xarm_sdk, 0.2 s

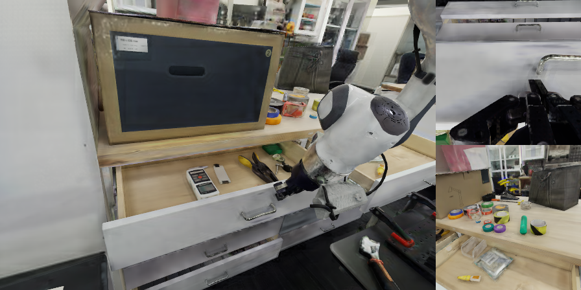R 353 312 -77, 46 0 -89, 3 100 1, 0. Camera 33 705 311, 78 -42 -47, -43 -90 10
arm.set_servo_cartesian([352.9, 311.7, -77.1, 179.4, 27.1, 178.2])
arm.set_gripper_position(3)

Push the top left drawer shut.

arm.set_servo_cartesian([437.3, 303.8, -76.9, 180.1, 26.8, 179.0])
arm.set_gripper_position(0)
